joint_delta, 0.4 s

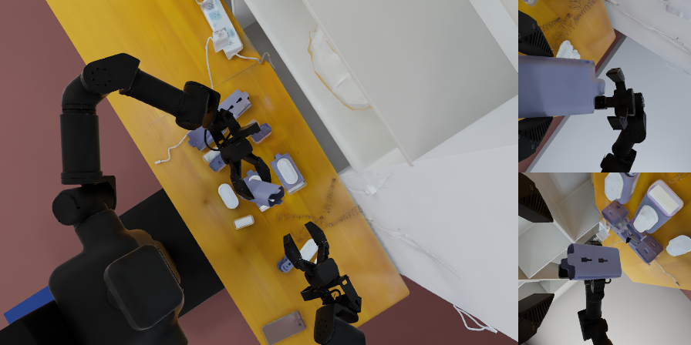R joints -71 -73 78 -102 82 -32 -49, 418 -118 258, 6 99 -14, -75 14 64, 92. L joints 72 121 45 -111 104 -1 -42, 383 24 205, -4 -98 -21, -81 -10 57, 76. Camera 382 42 1287, 3 3 -100, 85 -53 1

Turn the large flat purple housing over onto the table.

R500500500500500500500501 L614642557651588454345459
